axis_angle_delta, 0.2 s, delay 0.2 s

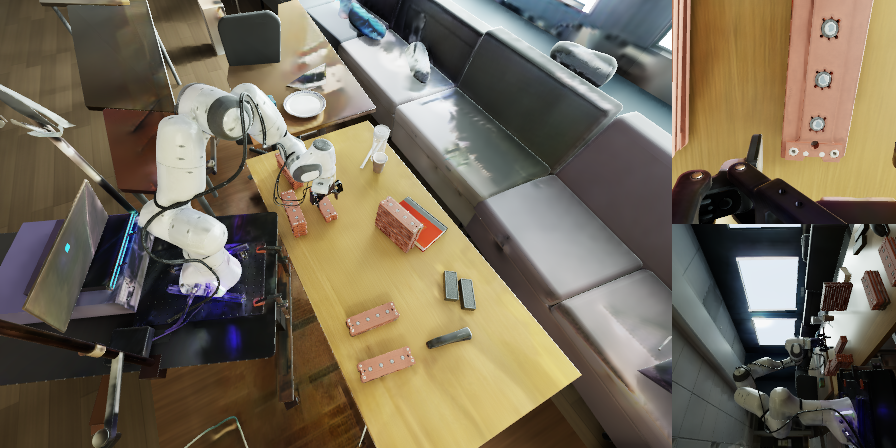R 423 315 98, 2 0 -100, 91 41 2, 89. Camera 379 -481 1173, 6 53 -84, 100 -10 1

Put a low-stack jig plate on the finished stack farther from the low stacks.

position: -1.2 3.5 -0.5; rotation: -0.02 0.48 -0.87 3.3; gripper: 8.9
